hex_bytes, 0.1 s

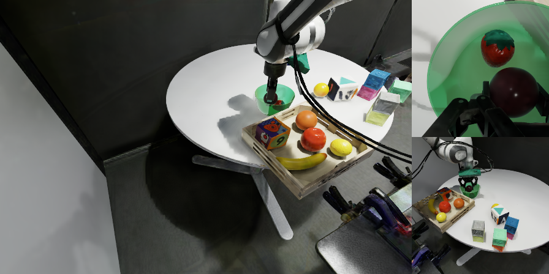R 214 494 676, -1 100 -1, -26 -1 -96, 53. Camera 554, -6 71 70, 100 8 0

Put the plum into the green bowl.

7FC7FB806800800800DA5
